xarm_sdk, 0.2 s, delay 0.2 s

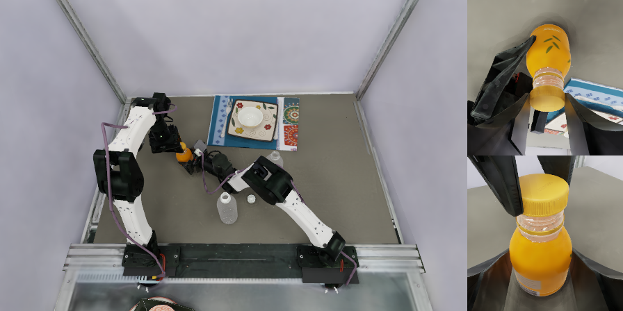R 386 217 48, 48 88 8, 88 -48 1, 63. L 385 230 124, -1 0 -100, 97 26 -1, 39. Camera -141 -25 964, 50 4 -87, 1 -100 -4
right.set_servo_cartesian([386.4, 217.2, 47.6, 5.1, -85.5, -123.7])
right.set_gripper_position(616)
left.set_servo_cartesian([385.3, 229.9, 124.4, -179.5, -0.1, 105.2])
left.set_gripper_position(383)

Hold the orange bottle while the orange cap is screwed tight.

right.set_servo_cartesian([386.3, 217.1, 47.6, 4.9, -85.6, -123.4])
right.set_gripper_position(568)
left.set_servo_cartesian([385.2, 229.4, 109.7, -179.4, 0.2, 105.2])
left.set_gripper_position(317)
